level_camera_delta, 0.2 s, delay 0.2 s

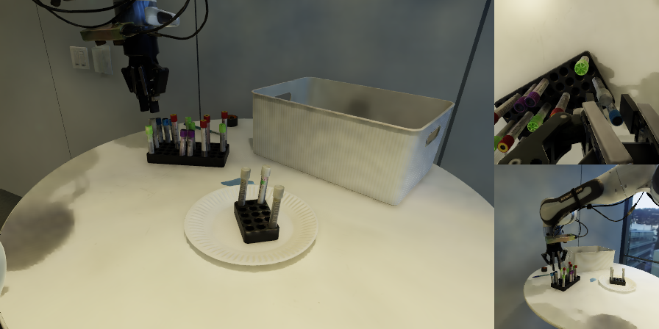R -222 224 758, 6 99 -10, -81 11 57, 30. Camera 346, 1 44 90, 100 -3 0

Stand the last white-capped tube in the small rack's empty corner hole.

R502507505499500498499
